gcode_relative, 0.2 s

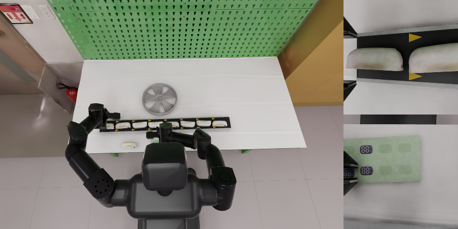R 382 20 16, 0 0 -100, 100 6 0, 12. L 487 477 103, 0 21 -98, -100 -2 0, 63. Camera -23 -20 1427, 40 -1 -92, 0 -100 1

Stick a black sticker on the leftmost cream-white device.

T1 G91 G1 X0.7 Y1.6 Z0.7 A0.3 B-0.3 C0.0 S0.0
T2 G91 G1 X1.1 Y-3.1 Z-14.5 A0.1 B0.0 C-0.8 S64.4
